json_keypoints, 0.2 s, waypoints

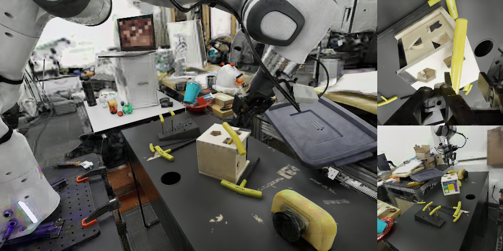R 600 -195 217, -25 42 -87, -96 0 27, 41. Camera 196 -633 490, 42 80 -43, 86 -50 -9
{"arm": {"points": [630.1, -244.5, 322.3, 629.6, -194.5, 209.0, 570.8, -194.8, 225.6]}}

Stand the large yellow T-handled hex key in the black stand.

{"arm": {"points": [633.3, -235.4, 282.7, 623.2, -184.9, 170.0, 565.2, -184.7, 192.3]}}
